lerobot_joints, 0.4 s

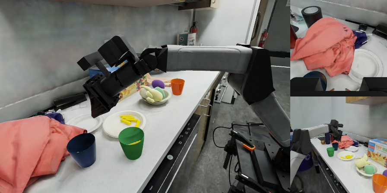R joints 18 132 135 -36 0 1, 590 188 129, 80 26 -54, 30 -95 -2, 21. Camera 288 473 374, 37 -81 -45, -92 -39 -5
{"j1.pos": 17.6, "j2.pos": 131.7, "j3.pos": 134.6, "j4.pos": -35.6, "j5.pos": -0.1, "j6.pos": 0.9, "grip.pos": 29}

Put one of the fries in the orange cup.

{"j1.pos": 6.5, "j2.pos": 123.6, "j3.pos": 129.8, "j4.pos": -52.5, "j5.pos": 0.5, "j6.pos": 1.2, "grip.pos": 30}
